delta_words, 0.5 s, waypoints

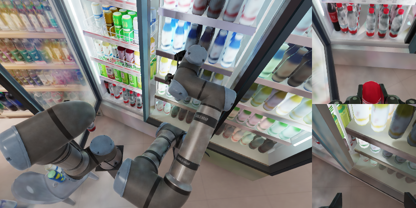R 137 562 604, -5 88 48, 100 3 6, 88. L -487 874 585, 22 76 61, 94 0 -34, 28. Camera 1666, 3 78 62, 100 -3 0

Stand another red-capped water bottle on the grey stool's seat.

L left 69 down 24 near 167 tipnear 1 ccw 21 close 28
